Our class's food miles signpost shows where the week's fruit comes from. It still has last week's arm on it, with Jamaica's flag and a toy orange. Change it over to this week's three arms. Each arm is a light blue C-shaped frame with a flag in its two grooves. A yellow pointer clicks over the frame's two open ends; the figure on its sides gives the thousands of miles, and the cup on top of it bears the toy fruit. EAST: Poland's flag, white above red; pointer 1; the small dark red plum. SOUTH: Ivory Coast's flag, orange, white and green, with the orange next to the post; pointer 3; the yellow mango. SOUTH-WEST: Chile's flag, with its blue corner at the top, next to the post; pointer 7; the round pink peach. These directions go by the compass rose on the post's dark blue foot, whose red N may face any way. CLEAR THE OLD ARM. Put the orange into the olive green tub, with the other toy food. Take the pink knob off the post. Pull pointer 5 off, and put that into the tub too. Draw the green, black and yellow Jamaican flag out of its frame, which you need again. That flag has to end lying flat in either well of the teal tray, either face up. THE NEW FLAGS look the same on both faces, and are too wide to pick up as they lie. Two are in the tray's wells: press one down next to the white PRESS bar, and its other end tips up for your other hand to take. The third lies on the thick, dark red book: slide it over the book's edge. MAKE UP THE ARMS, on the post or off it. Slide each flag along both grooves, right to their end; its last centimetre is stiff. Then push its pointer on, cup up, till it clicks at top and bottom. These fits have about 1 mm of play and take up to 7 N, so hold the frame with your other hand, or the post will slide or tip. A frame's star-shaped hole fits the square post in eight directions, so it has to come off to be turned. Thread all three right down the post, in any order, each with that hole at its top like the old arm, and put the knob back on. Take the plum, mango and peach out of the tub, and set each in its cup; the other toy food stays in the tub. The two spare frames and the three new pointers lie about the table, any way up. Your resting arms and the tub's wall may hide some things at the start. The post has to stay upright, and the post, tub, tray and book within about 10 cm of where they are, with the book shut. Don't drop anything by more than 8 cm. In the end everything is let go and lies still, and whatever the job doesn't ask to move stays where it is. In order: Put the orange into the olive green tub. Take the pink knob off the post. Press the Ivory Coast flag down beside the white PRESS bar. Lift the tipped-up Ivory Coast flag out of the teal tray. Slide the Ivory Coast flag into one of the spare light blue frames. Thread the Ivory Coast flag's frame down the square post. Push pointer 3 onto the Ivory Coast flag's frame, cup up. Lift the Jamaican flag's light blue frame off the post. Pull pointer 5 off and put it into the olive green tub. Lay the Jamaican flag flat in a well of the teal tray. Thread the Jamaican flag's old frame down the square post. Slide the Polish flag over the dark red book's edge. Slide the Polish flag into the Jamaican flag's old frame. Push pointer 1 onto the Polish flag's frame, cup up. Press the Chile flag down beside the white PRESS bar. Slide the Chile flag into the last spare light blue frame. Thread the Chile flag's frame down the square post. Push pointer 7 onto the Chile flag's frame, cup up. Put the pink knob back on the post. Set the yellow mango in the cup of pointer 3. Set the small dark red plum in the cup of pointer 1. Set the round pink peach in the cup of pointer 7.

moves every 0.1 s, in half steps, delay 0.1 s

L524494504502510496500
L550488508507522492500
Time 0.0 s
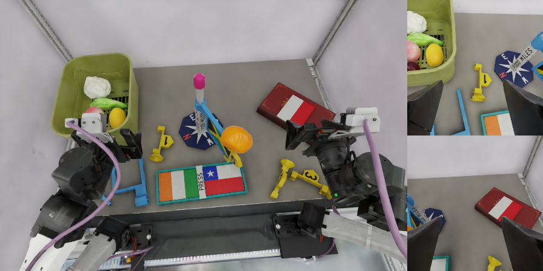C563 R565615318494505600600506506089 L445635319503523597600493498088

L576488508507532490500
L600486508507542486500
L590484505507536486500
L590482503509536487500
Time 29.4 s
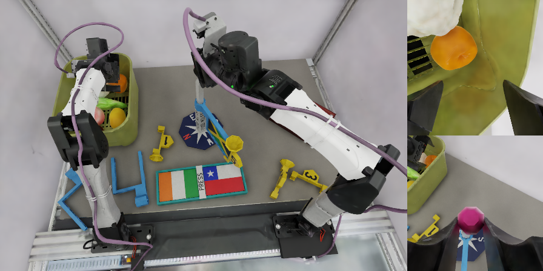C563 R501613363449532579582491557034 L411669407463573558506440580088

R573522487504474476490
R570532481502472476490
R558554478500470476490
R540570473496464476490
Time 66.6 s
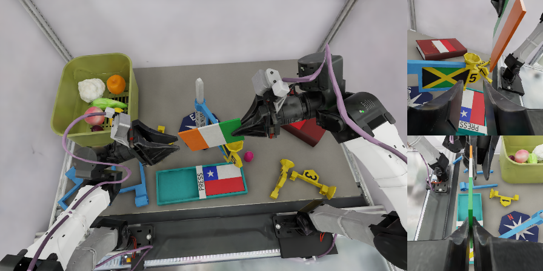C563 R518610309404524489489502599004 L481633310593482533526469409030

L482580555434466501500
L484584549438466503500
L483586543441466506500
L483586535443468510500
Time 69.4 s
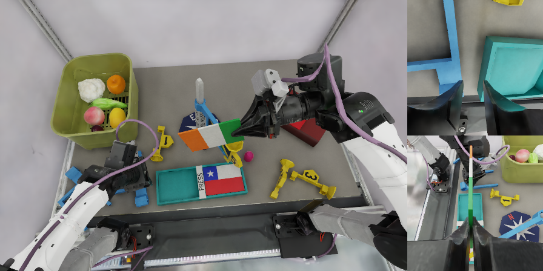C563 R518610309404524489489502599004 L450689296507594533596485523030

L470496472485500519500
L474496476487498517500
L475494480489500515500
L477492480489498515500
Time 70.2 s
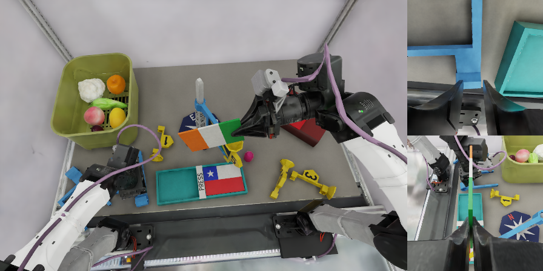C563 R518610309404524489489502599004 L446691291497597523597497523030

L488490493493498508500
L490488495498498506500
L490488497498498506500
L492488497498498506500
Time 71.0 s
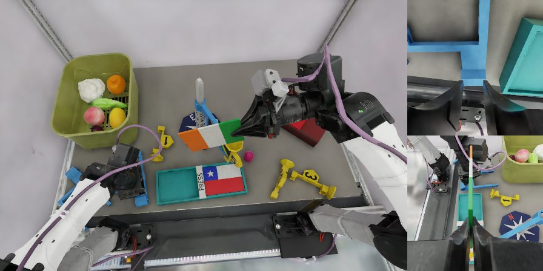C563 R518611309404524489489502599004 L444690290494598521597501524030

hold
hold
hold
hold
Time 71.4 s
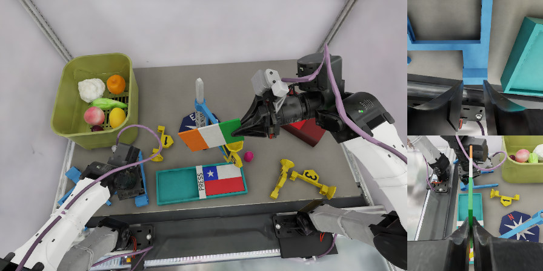C563 R518611309404524489489502599004 L444690289493598520597502524030

hold
L502500502500500498530
L502500502500500498530
L502500502500500498522
hold
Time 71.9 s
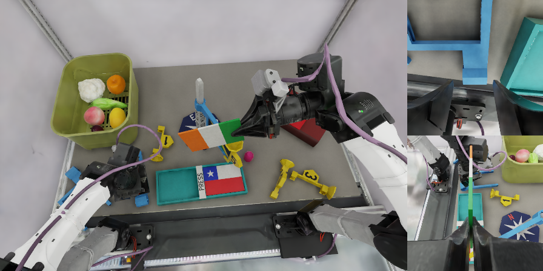C563 R518611309404524489489502599004 L444690289493598520597502524059

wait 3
L500508502
L502514504
L502522506
L502528504
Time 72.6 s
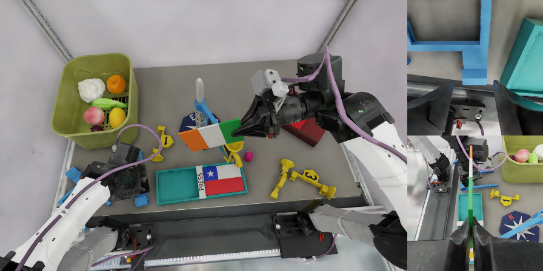C563 R518611309404524489489502599004 L444690290493598520597502524059

L500534502
L496542498
L494546496
L494544498
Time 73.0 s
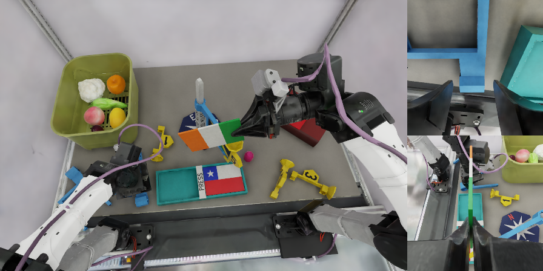C563 R518611309404524489489502599004 L444694292493598521597501524059

L496538498
L498534498
L496534496
L496536494
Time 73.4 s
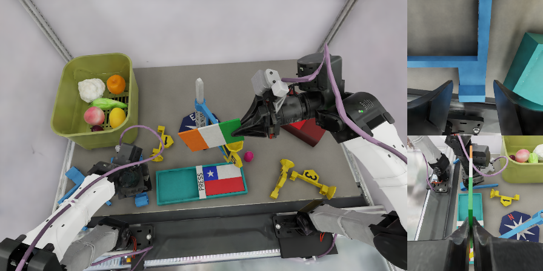C563 R518611309404524489489502599004 L444697293493597521597501524059

L495532492
L497526490
L497520490
L497518488
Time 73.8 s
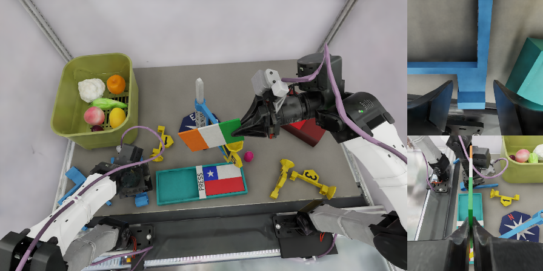C563 R518611309404524489489502599004 L444699294494597522597501524059

L495518486
L495518484
L495514484
L497508492
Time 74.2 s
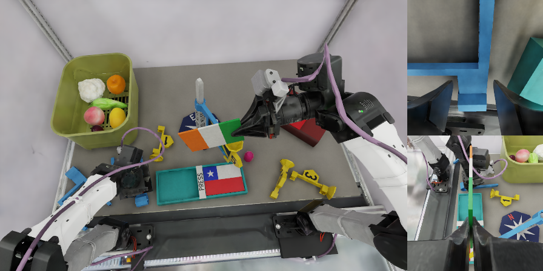C563 R518611309404524489489502599004 L444701292494598521597501524059

hold
hold
hold
hold
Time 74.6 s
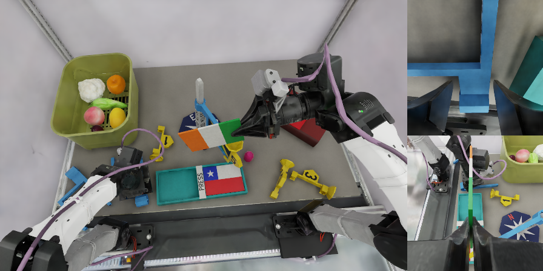C563 R518611309404524489489502599004 L444701292494598521597501523059

hold
L500500500500500500460
L500500500500500502460
L500500500500500500460
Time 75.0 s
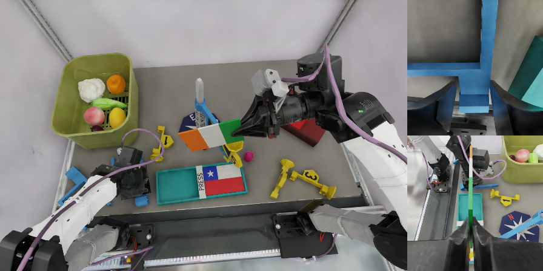C563 R518611309404524489489502599004 L444701292494598521597501523039

L500500500500500500461
L500500498500500500461
L500500500500500500461
L497486484494500502490
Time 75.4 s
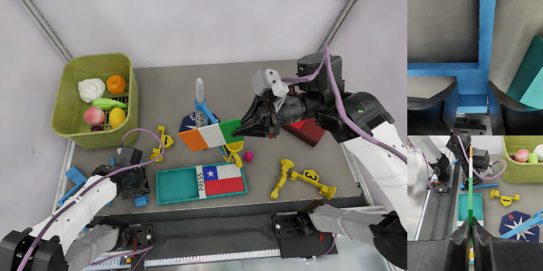C563 R518611309404524489489502599004 L444701292494598521597501523040

R500498500 L494470469488502503490
R498496502498500502497 L498444468488506501490
R498494502 L502418474490510497490
R493498508492502503497 L511398487505520490490
R489500513488502503497 L515390489515530483490
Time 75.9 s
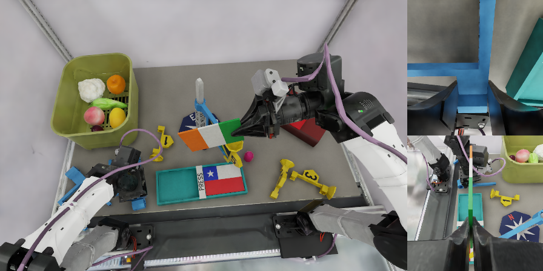C563 R518610309404524489489503599004 L443695289495598517598502521040

R489500511490500503497 L511420485513526487490
R489504513488500503497 L512442475509534489490
R489504511488500503497 L514460471507540490490
R491502511488502503497 L516464477511550491490
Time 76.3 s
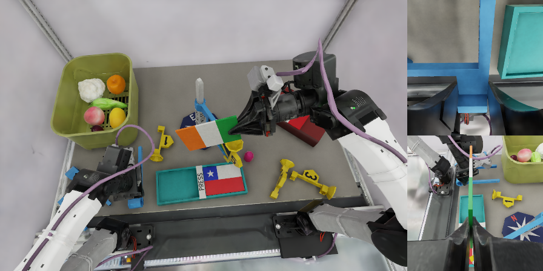C563 R516611311403523488489508599004 L445684287504596527599494508040

R491502513488502503497 L517462485519554491490
R491502515488502503497 L514464499522556496490
R493502516488502503497 L512468507524558502490
R493504516488502503497 L509468517528556506490
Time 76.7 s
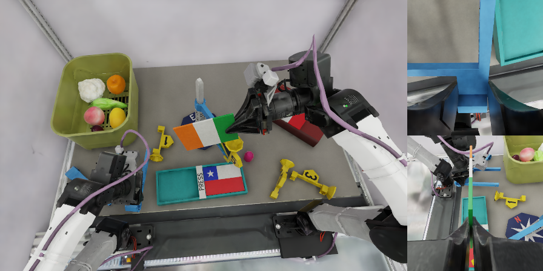C563 R514612312403521487489513599004 L446681284513594533599491486040

R493504514490502503497 L506468523531556508490
R493502514490502503497 L504464532535554511490
R493502514490502503497 L501462542539552511490
R495502516490502503497 L500458550543550513490
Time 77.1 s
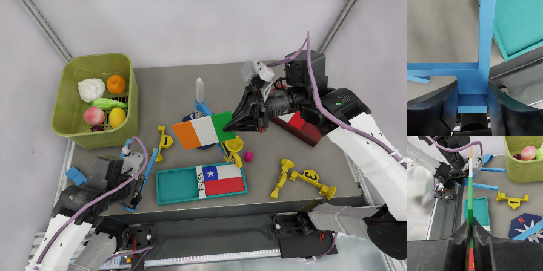C563 R513613314403520486490519598004 L444679285517590541591501459040

R495504514488502501497 L500454556545548515490
R495504514488502501497 L497450560547544518490
R495504514488500501497 L495446562549542520490
R495502514490500503497 L491440564550540524490
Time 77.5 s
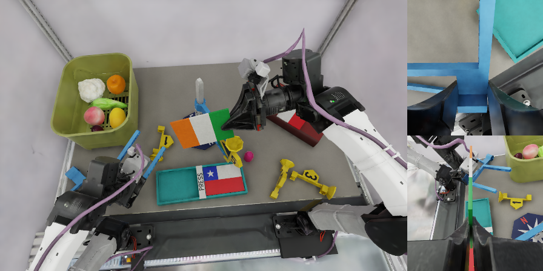C563 R512614316403519486490524597004 L443676289520585549582513444040

R495504516490502503497 L487436563552538526490
R495502516490502503497 L485432563552534528490
R493502516488502503497 L483426561554532530490
R493504517488502503497 L482422559554530532490
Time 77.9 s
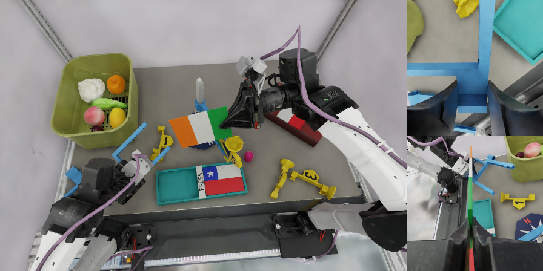C563 R511615318403517485491529595004 L441671294521576561565536433040

R493506517488502503497 L480418557556528532490
R495506518488502501497 L480414555556526534490
R495504518490502503497 L480410553556524534490
R495504518490502503497 L480408549553524536490
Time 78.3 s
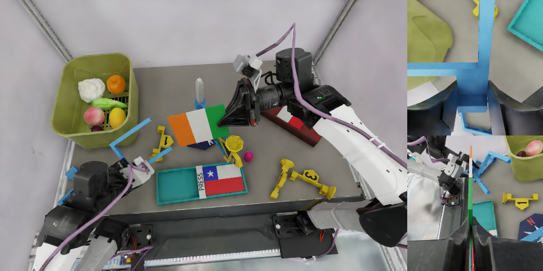C563 R510617320402516485491535593004 L438665299520565573549558435040

R493502517490502503497 L481406545551522536490
R495500514494500502497 L485420537542516527490
R495504514494500502497 L490420531540512523490
R497504512494502502497 L492420527539510519490
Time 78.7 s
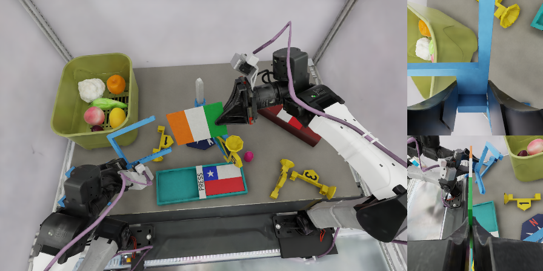C563 R509618322402515484491539592004 L435659302519557580533573440040

R497502512 L492420525539510517490
R499500510 L494426524535506513490
R499504510496502500497 L496430522531506510490
R499506510 L497432520529504508490
